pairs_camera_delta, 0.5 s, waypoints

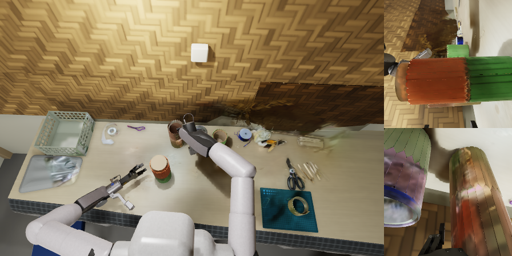R -55 0 1247, -19 -7 98, -95 27 -17, 24. L -273 222 1155, 79 -54 31, -2 48 88, 70. Camera 1259, 2 -48 -88

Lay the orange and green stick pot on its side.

R: position x=+3 y=-17 z=-48 grip=+1 | L: position x=+0 y=+0 z=+0
